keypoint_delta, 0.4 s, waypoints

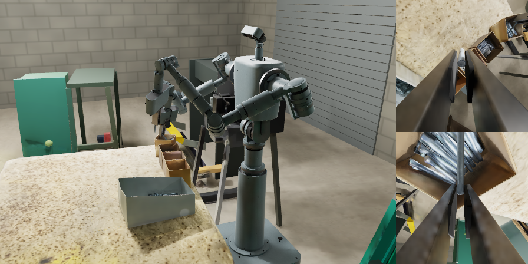R -218 760 2054, -22 94 25, -79 -2 -62, 8. L -203 560 1682, -12 94 32, 42 -24 87, 9. Camera 887, 0 34 94, 100 0 0

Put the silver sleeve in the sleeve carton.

R504533504498499496510500506 L500500500498501496502499504
